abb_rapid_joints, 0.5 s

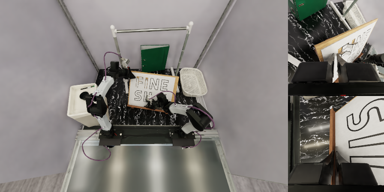R joints 40 86 34 20 -33 -22, 232 -6 90, 20 87 -44, 98 -19 6, 2. L joints -11 103 92 -24 42 -7, 444 106 253, 48 -77 -43, -60 -64 48, 4. Camera -175 0 959, 51 2 -86, 0 -100 -2
T_ROB_R: MoveAbsJ [40.3,85.9,33.8,20.2,-33.3,-22.0], vmax, fine, tool0;
T_ROB_R: g_MoveTo 2.3;
T_ROB_L: MoveAbsJ [-10.6,103.4,92.1,-24.0,41.7,-7.3], vmax, fine, tool0;
T_ROB_L: g_MoveTo 3.8;

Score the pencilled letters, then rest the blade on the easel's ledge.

T_ROB_R: MoveAbsJ [40.2,85.9,33.8,20.2,-33.1,-22.0], vmax, fine, tool0;
T_ROB_R: g_MoveTo 17.7;
T_ROB_L: MoveAbsJ [-10.5,102.5,91.4,-24.9,39.7,-6.8], vmax, fine, tool0;
T_ROB_L: g_MoveTo 4.4;
